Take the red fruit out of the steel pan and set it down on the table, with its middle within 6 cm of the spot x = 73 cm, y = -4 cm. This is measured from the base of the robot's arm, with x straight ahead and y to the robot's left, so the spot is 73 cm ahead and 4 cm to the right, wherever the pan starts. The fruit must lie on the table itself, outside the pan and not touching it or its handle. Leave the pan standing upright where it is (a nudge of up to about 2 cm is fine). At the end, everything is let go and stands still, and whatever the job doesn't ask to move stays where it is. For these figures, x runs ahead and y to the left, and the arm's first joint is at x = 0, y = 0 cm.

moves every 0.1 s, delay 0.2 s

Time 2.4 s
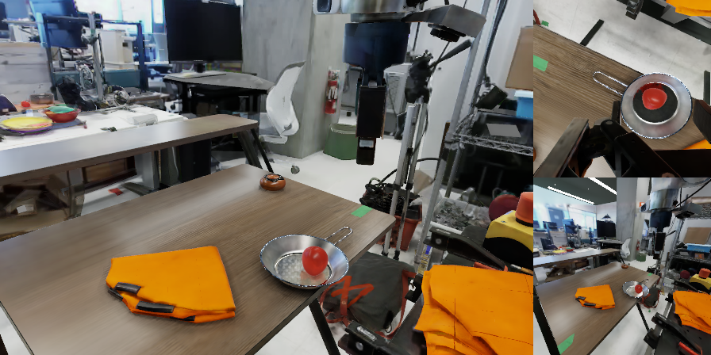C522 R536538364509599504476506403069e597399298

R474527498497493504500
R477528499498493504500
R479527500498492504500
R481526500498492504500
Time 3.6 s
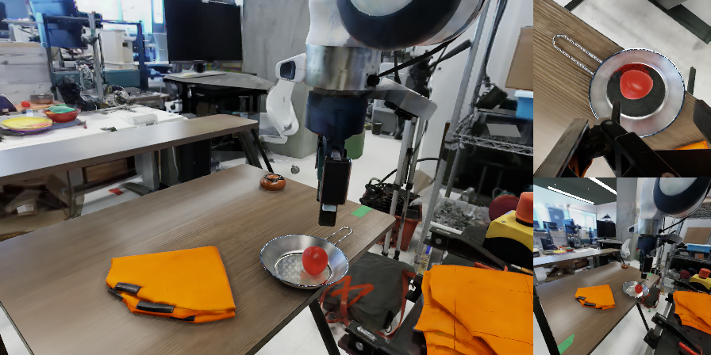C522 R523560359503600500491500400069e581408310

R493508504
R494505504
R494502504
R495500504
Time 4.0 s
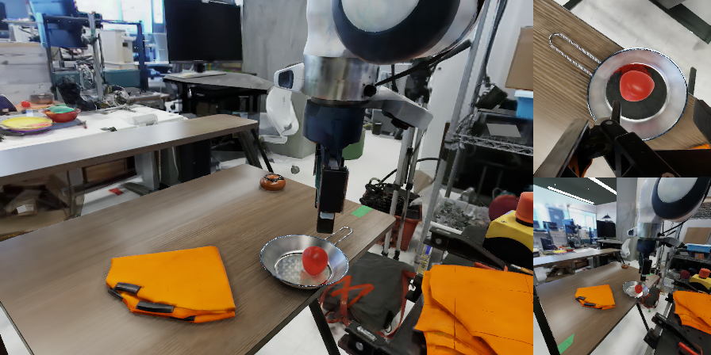C522 R523563359502600500491500400069e580410311

R495499504
R495499503
R496500503
R497501502
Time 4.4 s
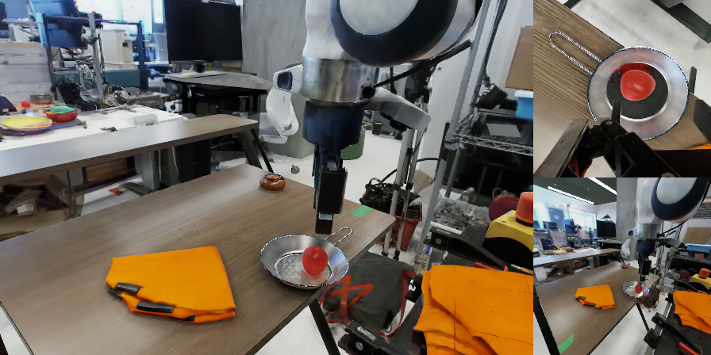C522 R522563360502600500492500400069e579410312

hold
hold
hold
hold
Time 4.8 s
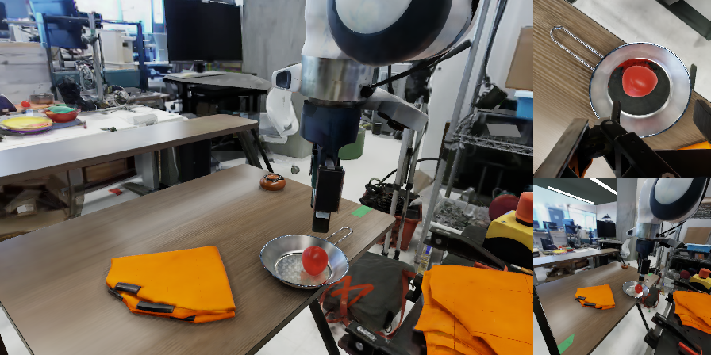C522 R522563361501600500492500400069e579410312

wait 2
R503512503
R505525507
R505536507
R504539506
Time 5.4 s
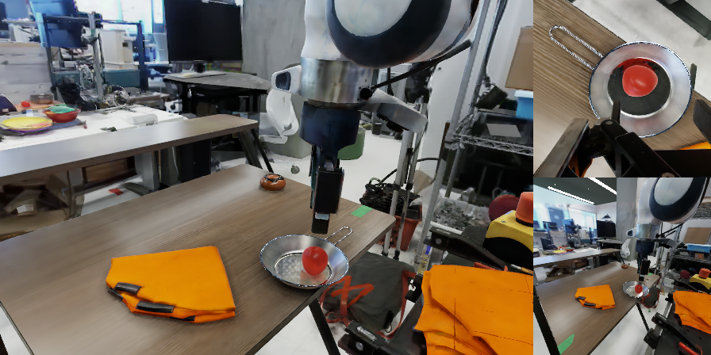C522 R522564361501600500492500400069e578411313

R502537505
R500525504
R499519504
R500515505
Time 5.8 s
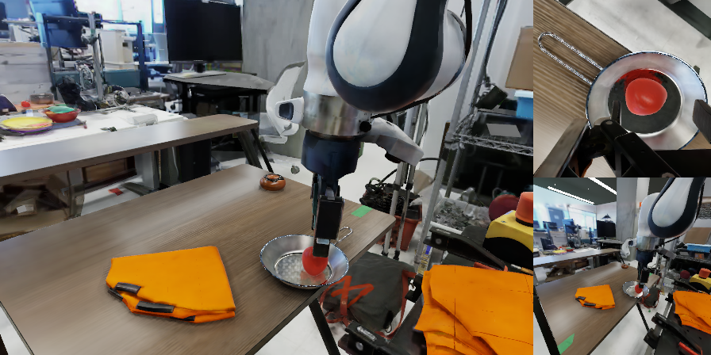C522 R523574361500600499491499400069e574417318

R500513504
R501513504
R502511504
R502511504
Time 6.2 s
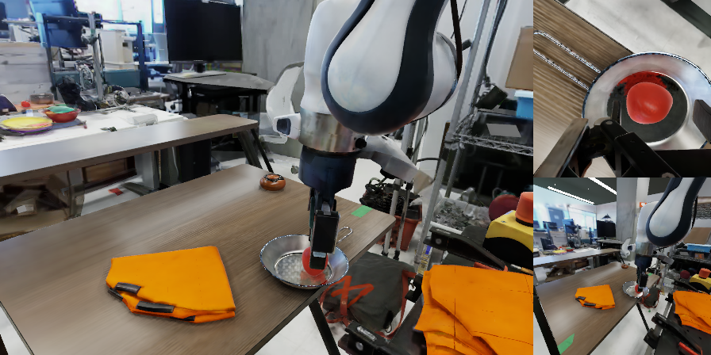C522 R522579362500600499491499400069e572420321

R502510504
R502510504
R502508504
R503505504
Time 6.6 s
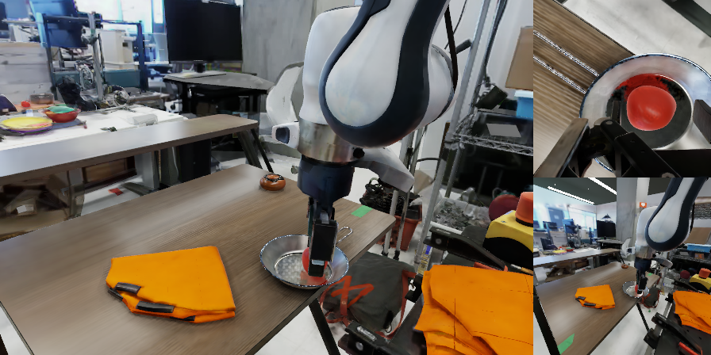C522 R522582362500600499491499400069e570422322

R503503504
R503501504
R503500504
R503500503
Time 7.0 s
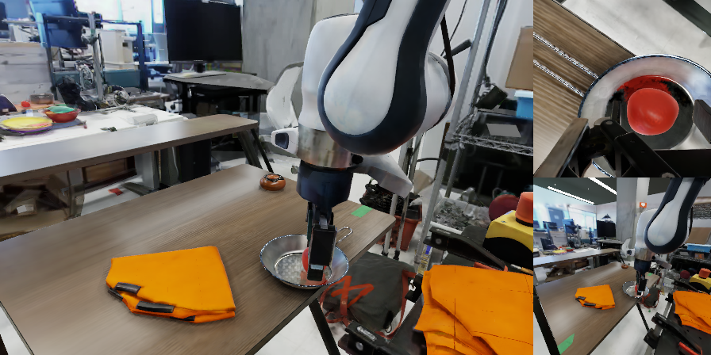C522 R522584362500600499491499400069e569424323

R503500503
R502500501
hold
hold
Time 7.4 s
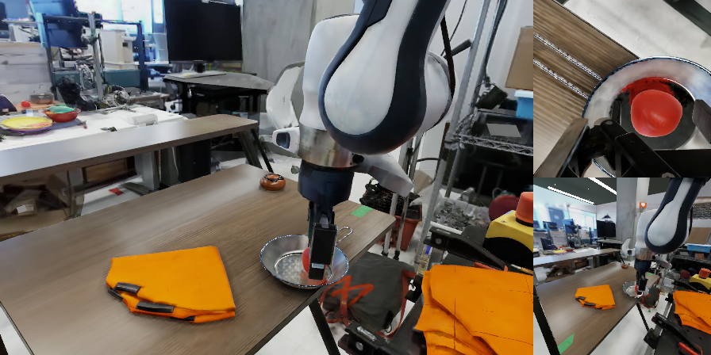C522 R523584363500600499491499400069e569424323

hold
hold
hold
hold
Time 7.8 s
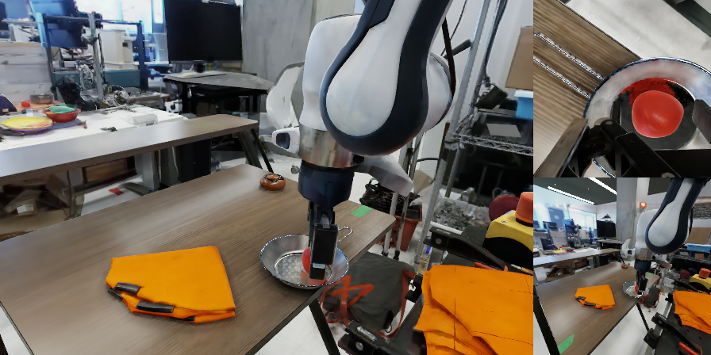C522 R523584363501600500493500400069e569424323

hold
hold
R500500500500501500460
R500500500500501500460
R500500500500501500460
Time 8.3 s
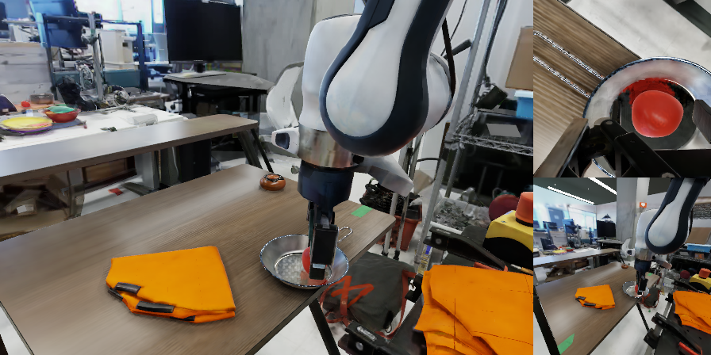C522 R523584363501600500493500400067e569424323

R500500500500500500460
R500500500500500500460
R501500499500500500460
R501500499500500500460
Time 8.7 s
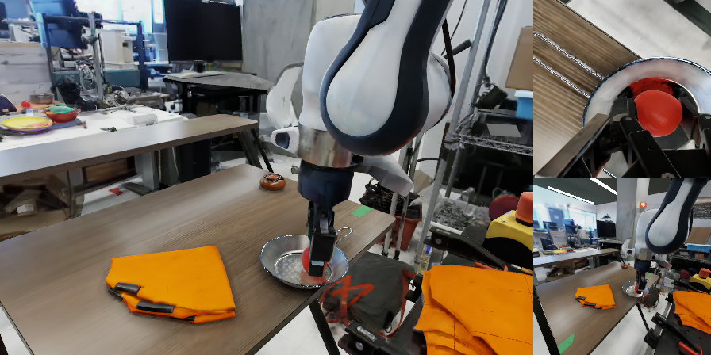C522 R523584363501600500492500400043e569424323

R501500499500500500460
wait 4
R501485499
R500469499
R492452510
R484438520
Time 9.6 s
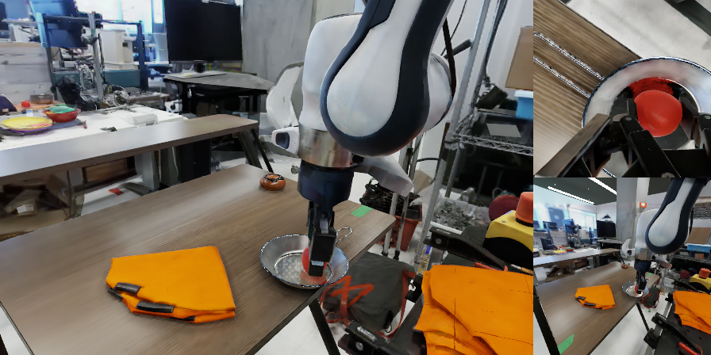C522 R522583363501600500492500400043e569423322

R478444528
R473457534
R472472536
R479486526
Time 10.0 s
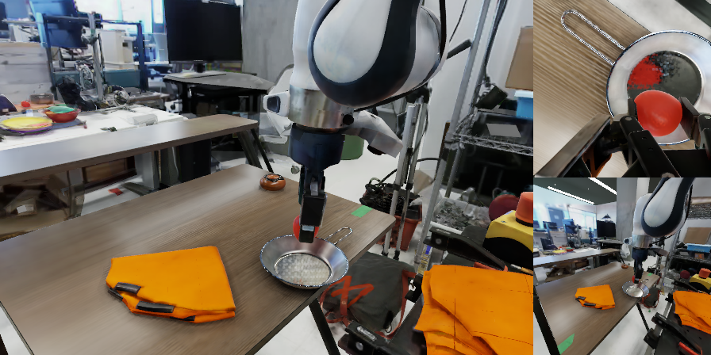C522 R517570369500600502492502400043e573418319

R477495527497499500490
R473500530497498500490
R468502535497498500490
R473502529497498500490
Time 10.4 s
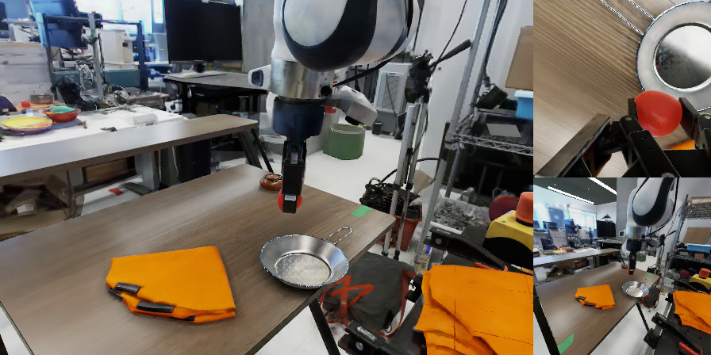C522 R511565378500600503490503401043e573418320

R471502530496497500490
R469502532496497500490
R465501537496497500490
R471500530497497500490
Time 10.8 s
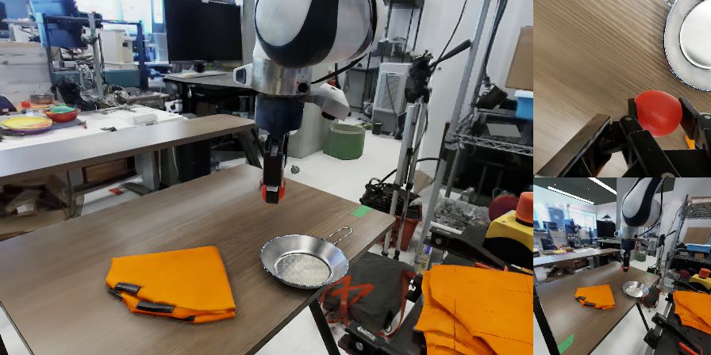C522 R505565386500600503490503401043e570424324

R470504531497497500490
R469507532496497500490
R466508536496497500490
R472507529496497500490
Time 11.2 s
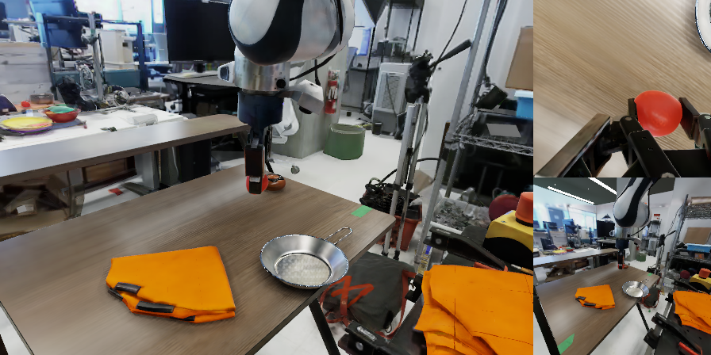C522 R497565395501600503490503401043e566431328

R473516528497497501490
R474523526497497501490
R475526524496497501490
R480521519496497501490
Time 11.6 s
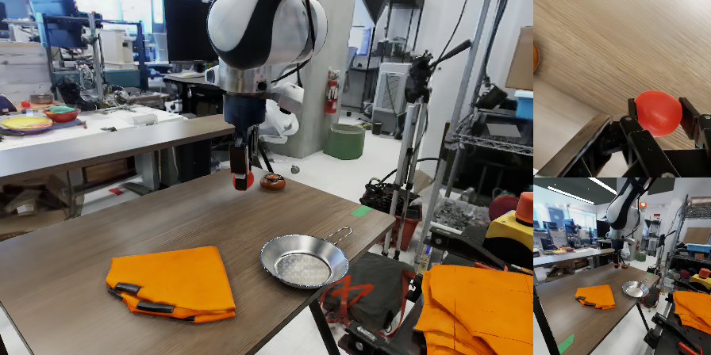C522 R491568403501600503489503401043e563440332

R485520514496497501490
R489518509497497501490
R491516505497497501490
R492514503497497501490
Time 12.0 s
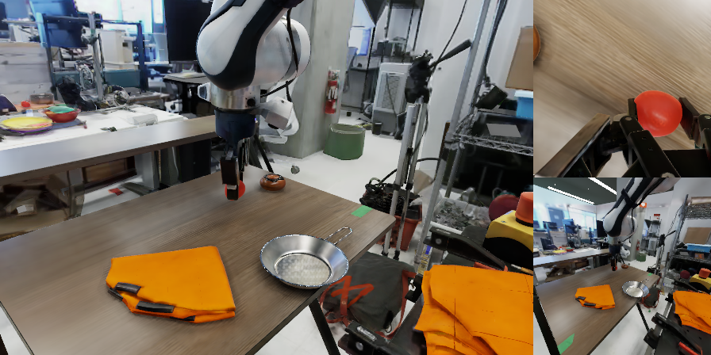C522 R487576408502600503489503401043e560450335

R493511502497497501490
R493506502497497502490
R493504502497497502490
R493504502497497502490
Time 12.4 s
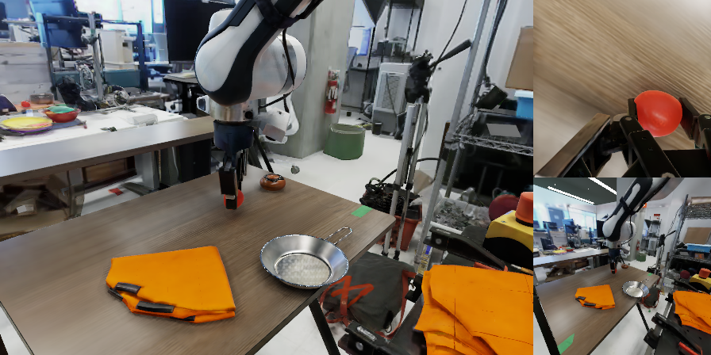C522 R486582409502600502489503401043e559455336

R493505502497497502490
R494507501497497502490
R494506501497497502490
R494503501497497502490
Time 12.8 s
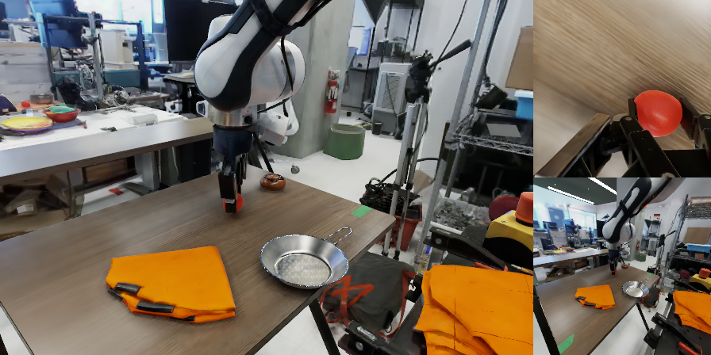C522 R486584409502600502489502401043e558457337

R494502501497497502490
R495502500497497502490
R495502500497497502490
R495502500497497502490
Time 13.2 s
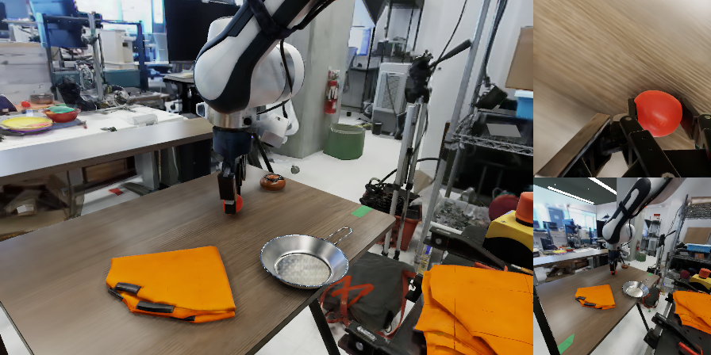C522 R486584409502600502489503401043e558458337

R496502500497497501490
R497502499
R498502499
R499502498
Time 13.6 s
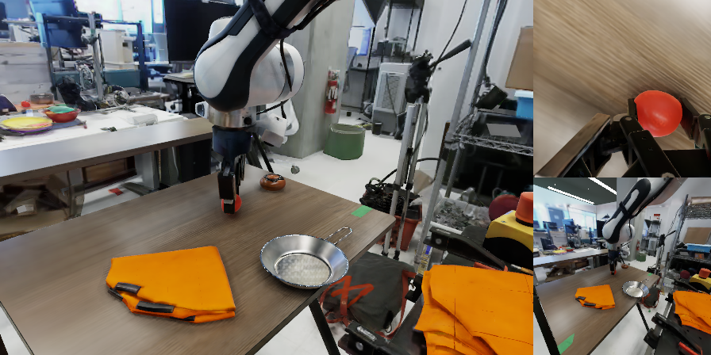C522 R485584410501600501492501400043e559458338

R499502498
R500502498
R500502498
R500502498500501500524
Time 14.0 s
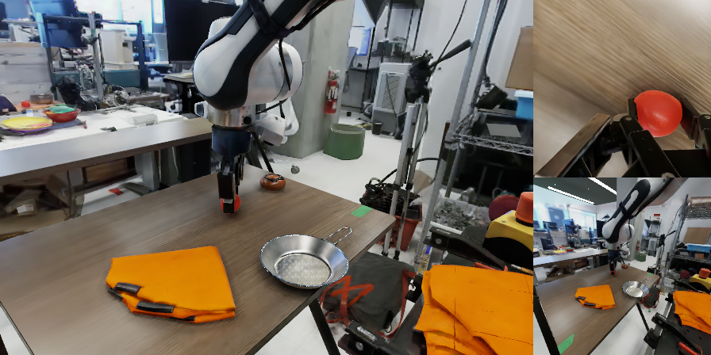C522 R485584410501600500493500400043e559459338

R500502498500501500524
R500502498500501500524
R499500499500501501516
R498496501501501501507
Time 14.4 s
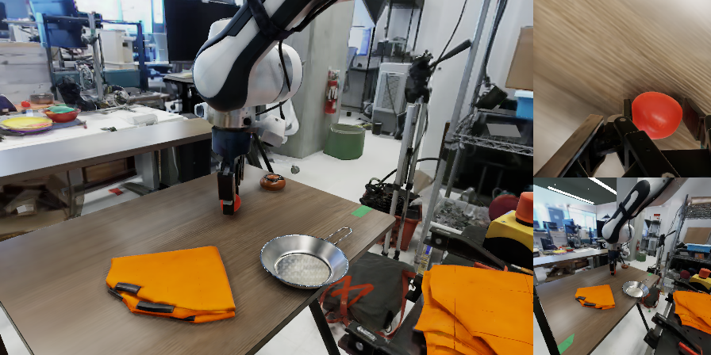C522 R485585410501600500493500400051e559460338

R497493502
R498494501
R499495500
R501496498
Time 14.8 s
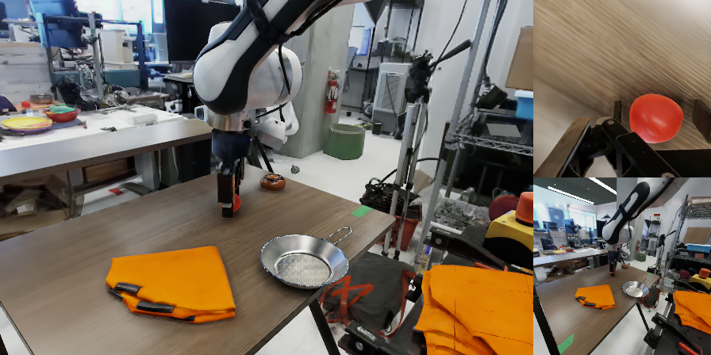C522 R485586410501600500493500400067e559460338

R501496498
R502497497
R502497497
R503487497
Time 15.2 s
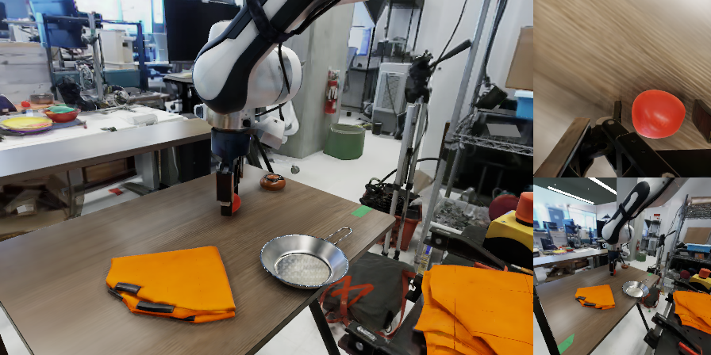C522 R484585410500600500493500400067e559460338

R503476497
R504460496499500499522
R505448495499500499522
R508443492498500498519
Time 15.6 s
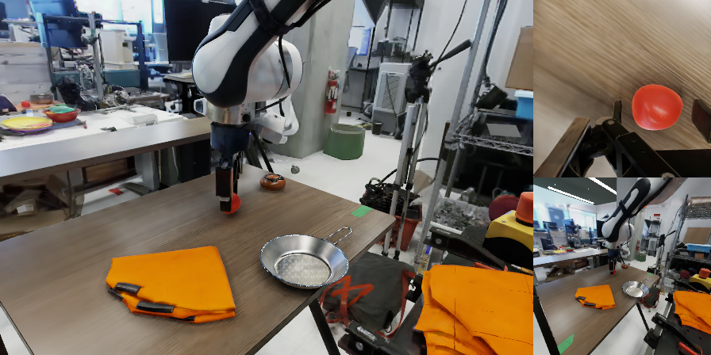C522 R484582410499600501492501400068e559457338

R511442490498500498509
R512451488
R513460486
R512477488
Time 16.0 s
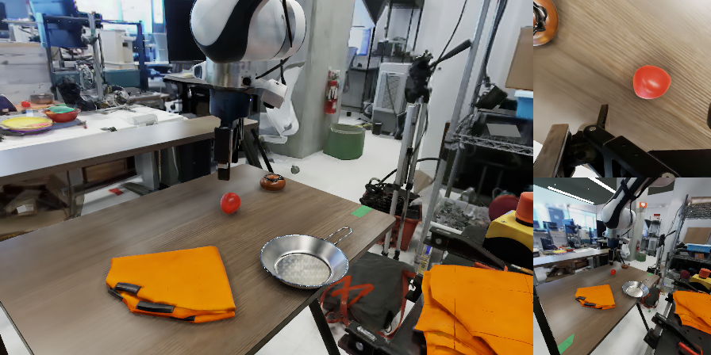C522 R483567411499600502492502400089e561448336

R510490490
R508498492
R506502494
R505502496
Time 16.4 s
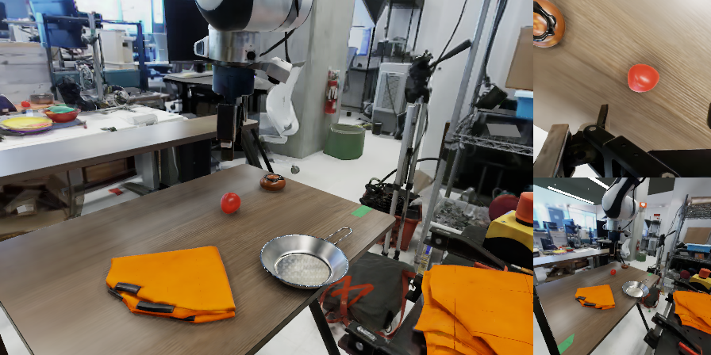C522 R485557409499600502492502400089e564440333

R503500497
R502498499
R501498500
R500498501
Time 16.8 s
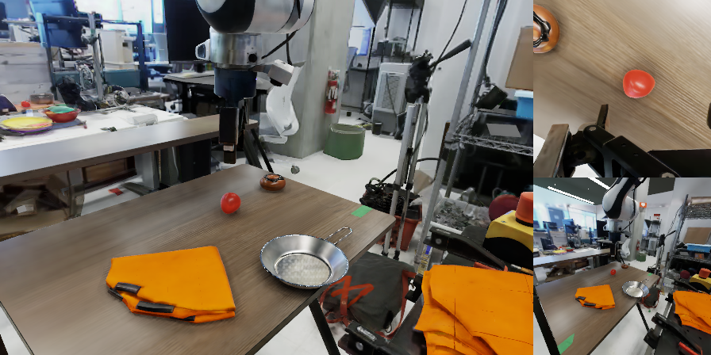C522 R486558408501600500492500400089e564440333

hold
hold
hold
hold
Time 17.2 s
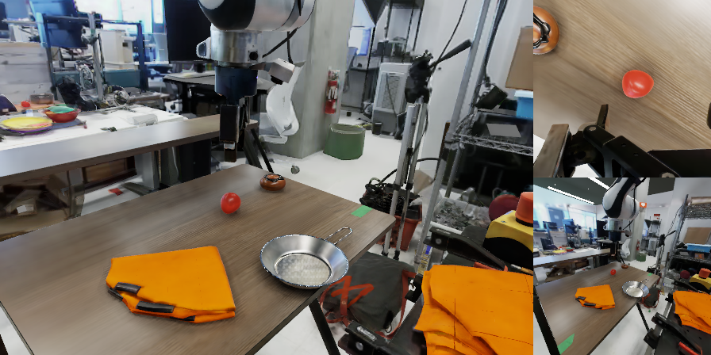C522 R487557408500600499492500400089e564439333

hold
hold
hold
hold
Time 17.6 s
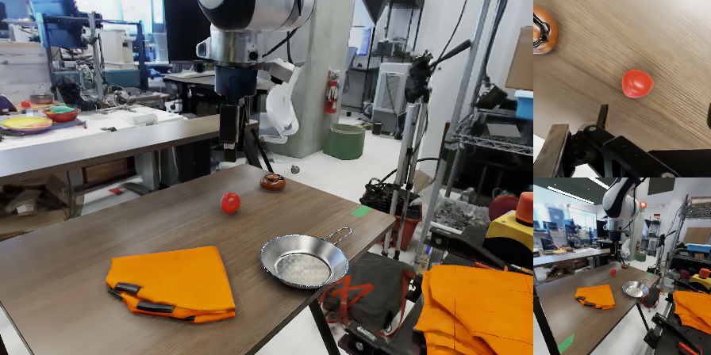C522 R487557407500600499492499400089e564439333

hold
hold
hold
hold
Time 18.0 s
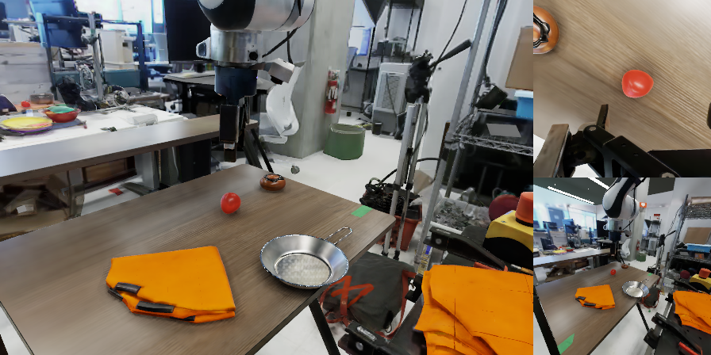C522 R487557407500600499492499400089e564439333

hold
hold
hold
hold
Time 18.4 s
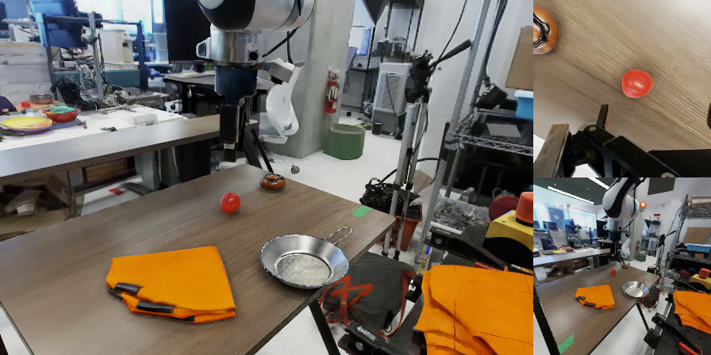C522 R487557407500600499492499400089e564439333

done
